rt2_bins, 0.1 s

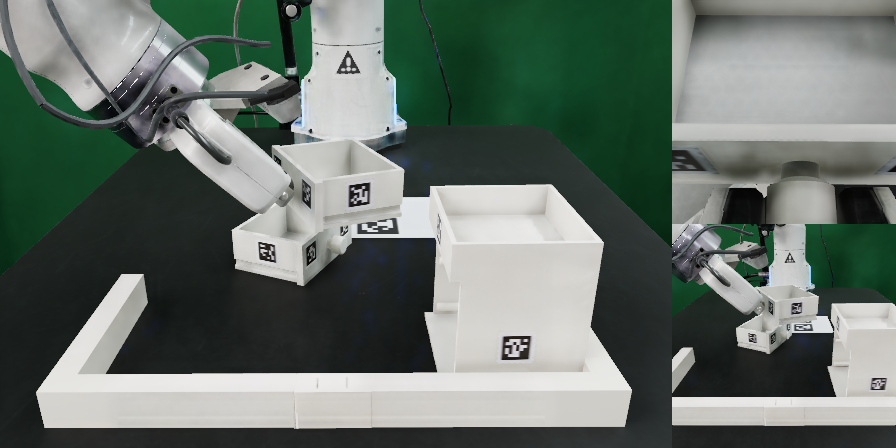R 496 -83 114, -29 64 -71, 92 39 -2, 18. Camera 1018 -33 296, -92 1 -39, 2 100 -2

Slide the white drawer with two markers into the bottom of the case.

0 133 124 124 128 128 114 255
